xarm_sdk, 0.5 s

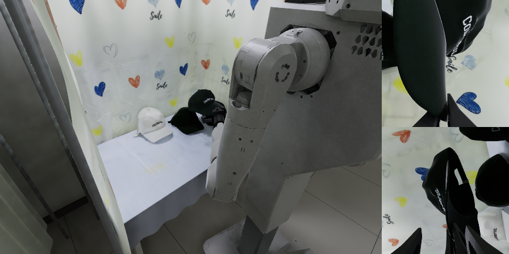R 517 -125 197, 99 13 6, 0 38 -93, 48. L 563 -73 200, 88 -46 10, -1 19 98, 7. Base. Camera -343 594 826, 73 -39 -56, -47 -88 0
right.set_servo_cartesian([517.3, -125.3, 196.8, -86.3, 21.8, -80.9])
right.set_gripper_position(454)
left.set_servo_cartesian([562.6, -73.4, 200.0, 84.2, 9.4, 61.2])
left.set_gripper_position(70)
base.move(0.0, 0.0, 0.0)

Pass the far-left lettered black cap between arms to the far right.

right.set_servo_cartesian([517.2, -125.1, 196.7, -86.3, 21.8, -80.9])
right.set_gripper_position(459)
left.set_servo_cartesian([562.6, -73.4, 200.0, 84.3, 9.3, 61.3])
left.set_gripper_position(0)
base.move(1.4, -8.3, -0.5)
